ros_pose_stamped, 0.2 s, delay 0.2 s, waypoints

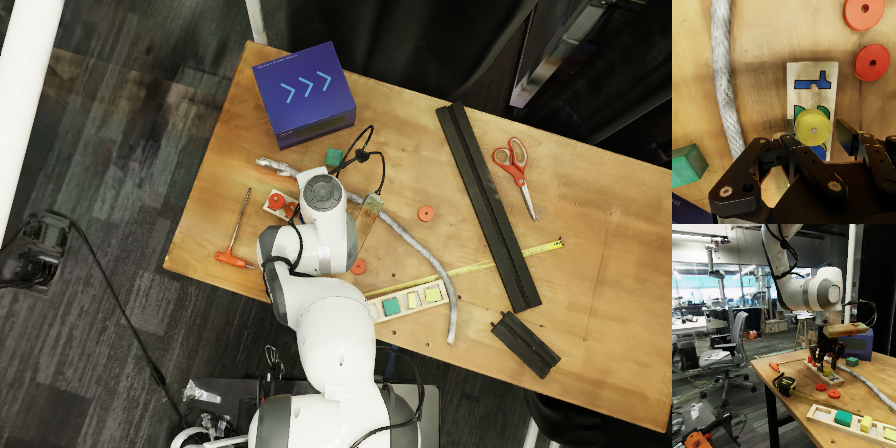R 560 24 36, 0 0 -100, -91 42 0, 44. Camera 332 -14 1374, 17 1 -99, 6 -100 0
pose: {position: {x: 0.5600, y: 0.0243, z: 0.0361}, orientation: {x: -0.541, y: 0.841, z: -0.001, w: 0.002}}
gripper: {position: 0.0443}

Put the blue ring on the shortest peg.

pose: {position: {x: 0.5689, y: 0.0434, z: 0.0527}, orientation: {x: -0.544, y: 0.839, z: 0.001, w: -0.001}}
gripper: {position: 0.0550}
